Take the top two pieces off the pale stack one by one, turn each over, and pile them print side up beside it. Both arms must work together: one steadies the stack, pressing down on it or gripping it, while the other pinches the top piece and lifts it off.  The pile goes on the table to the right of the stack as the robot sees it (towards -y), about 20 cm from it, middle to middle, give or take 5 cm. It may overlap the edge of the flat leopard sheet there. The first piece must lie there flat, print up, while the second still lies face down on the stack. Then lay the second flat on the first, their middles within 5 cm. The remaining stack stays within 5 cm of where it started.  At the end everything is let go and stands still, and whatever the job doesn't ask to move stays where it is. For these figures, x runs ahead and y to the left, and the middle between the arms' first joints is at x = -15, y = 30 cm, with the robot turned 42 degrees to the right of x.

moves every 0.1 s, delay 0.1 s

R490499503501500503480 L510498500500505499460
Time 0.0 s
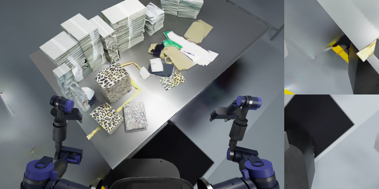C563 R634800354500600502600500498089e639786297 L394801351500600499600500499089e389787297

R477499505501499506480 L523495501500510499460
R460496510503499510493 L539491502499517498460
R446495514505500514500 L552487503498524497460
R441495516505499516500 L558487505498526496460
R441496516504499516500e467502500 L558488506498526496476
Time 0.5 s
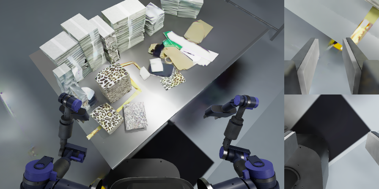C563 R615797361481598509598519498071e627786298 L413797352503600494595495468003e396784303

R441496516505499515500e468502497 L557490508499526496500e520487521
R441497515505499515500 L558491509499525496500e517485522
R440498514505499515500 L557492512498525497500
R441499514505499515500 L557493514498526497500
R441499515504499516500 L556495517499526496500
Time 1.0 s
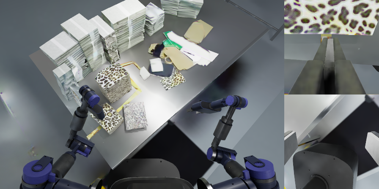C563 R585795370455588519589545502071e609787295 L440793356504599487571488430000e407776314

R440500515504499516500 L556497519499526496500
R440501514505499515500 L554500522498525496500
R440502513505499515500 L553501524498525496500e519470527
R446502512504500514500 L546502525499523497500e517469525
R451502511504499513500e486502484 L540503525499520497500
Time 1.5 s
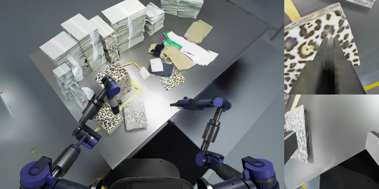C563 R559795379435572525575565506071e595787289 L464794367504598481536481409000e416765325

R462502507503499510500e496503489 L531503519499515498500
R473503503502499506500 L523501514500511498500
R485502501 L513500508501506499500
R493501498 L506498502
R496501497 L504498500
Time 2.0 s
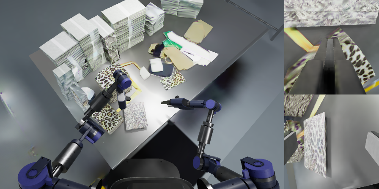C563 R546796382427562528566574509071e591787284 L474796374502598479517478404000e422756331

R497501498 L504499500
R497500498 L504499500
R496500498 L504499500
R497501498 L503499500
hold
hold
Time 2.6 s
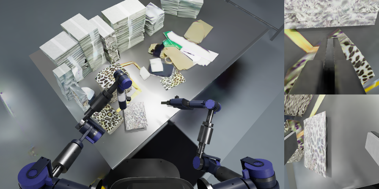C563 R545796382427562528566574510071e590788283 L475796374502598479516479404000e423757330

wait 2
R494505498499500502500 L500505497
R489511496499500504500 L499509494
R479520492498499508500 L499518490
R471527489498499510500e504508477 L499525486
R467528489498499511500e507509477 L498528486
R468529489497499511500 L498528487
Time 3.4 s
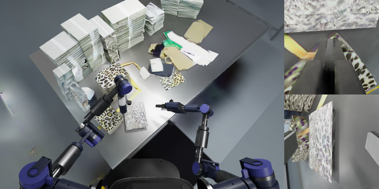C563 R533806378418551525555583509071e589789276 L476805369503598479515479403000e421762326

R470524491497499510500 L499527489
R471519492498499509500 L499527491
R472512494499500505500e504504492 L499523494
R471507494e507505493 L499519496
R479505496 L499514497
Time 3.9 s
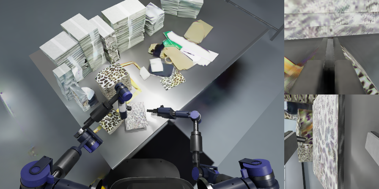C563 R517814375412541523544589508071e588790270 L476816365503598480516480403000e419768321

R484504497 L500511499
R492502498 L500507499
R500500500 L500500500
R500500500 L500500500
L503509498
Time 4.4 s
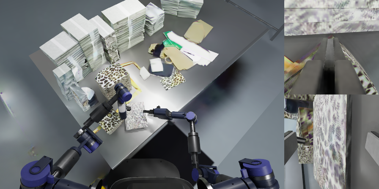C563 R513815374412542523544589507071e588790269 L475816365503598480516480403000e418769321

L501499499
L500494499
L499494500
L500497500
hold
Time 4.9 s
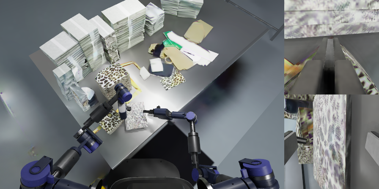C563 R514815374412542523544589507071e588790269 L475816365502598480515480403000e419768321

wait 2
L500500504
L499500507
L499500508
L500500508
L500500507
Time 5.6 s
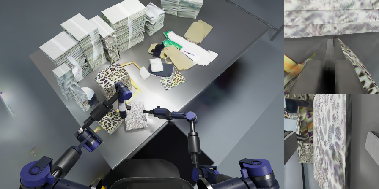C563 R514815374412542523544589507071e588790269 L475816367502598479516479403000e419767322

L500500506
L500500505
L499500505
L499500505
L500500504
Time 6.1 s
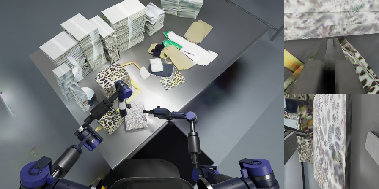C563 R514815374412542523544589507071e588790269 L475816370502598479515479403000e419766324

L500500503
L500500503
L500500503
L500500503
L500500503
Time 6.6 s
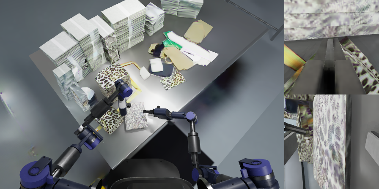C563 R514815374412542523544589507071e588790269 L474816371502598479516479403000e420765325

L499500503
L499500502
L500501501
L500502501
L500502501
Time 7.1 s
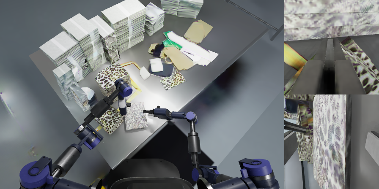C563 R514815374412542523544589507071e588790269 L474816372502598479515479403000e419764325

hold
L500501500e495499502
L500502500e495499502
hold
hold
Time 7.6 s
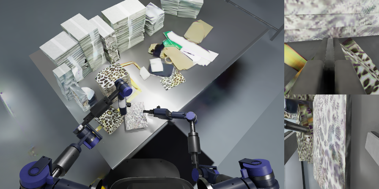C563 R514815374412542523544589507071e588790269 L475816373503598479515479403000e419764326

L500501500
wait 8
L500500499
L500500496
L500500495
L500501495
L500501497
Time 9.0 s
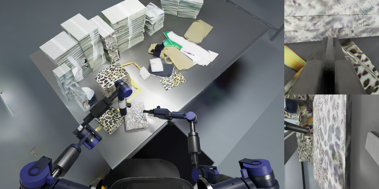C563 R514815374412542523544589507071e588790269 L475816372503598480515480403000e418764325

L500500497
L500500497
L500500496
L500500497
L499501497
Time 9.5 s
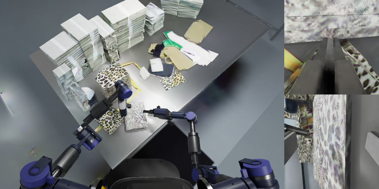C563 R514815374412542523544589507071e588790269 L475816370503598480515480403000e418765324

L499500497
L500500497
L500500497
hold
L500501498
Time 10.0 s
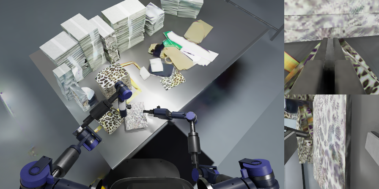C563 R514815374412542523544589507071e588790269 L475816369503598480515480403000e418766324

L500501498
L500500497
L500500497
L500500497
L500500497
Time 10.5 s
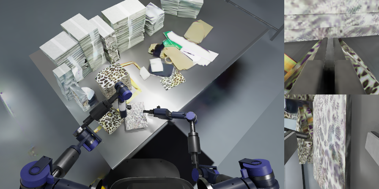C563 R514815374412542523544589507071e588790269 L475817368503598480515480403000e418767323

L499500498
hold
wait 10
L501495500
L502490501
L501488504
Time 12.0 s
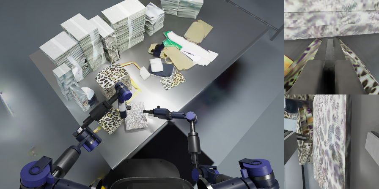C563 R514815374412542523544589507071e588790269 L475815367502598480515480403000e418766323

L500488507
L499494512
L499500516
L499506515
L499510513
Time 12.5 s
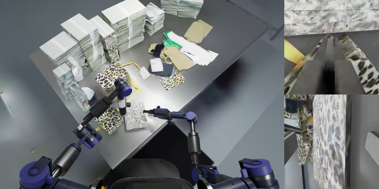C563 R514815374412542523544589507071e588790269 L474813372502598479516479403000e418763326

L499511508
L500510504
L500505502
hold
hold
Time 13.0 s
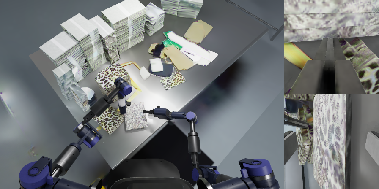C563 R514815374412542523544589507071e588790269 L474817375503598479516479403000e419762327

hold
L499500506
L498500511
L499500510
L499501507
L499501504
